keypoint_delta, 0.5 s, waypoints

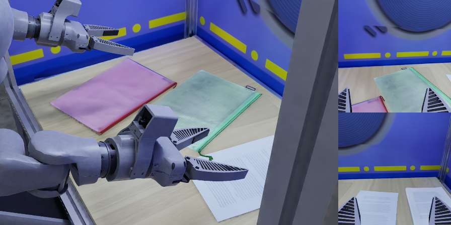R 102 554 593, 83 35 43, 46 0 -89, 119. L -131 566 1062, 85 37 38, 42 -1 -91, 118. Camera 788, 0 61 79, 100 0 0

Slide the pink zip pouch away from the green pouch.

R508506495476520501495505533 L490512493495515501492515499
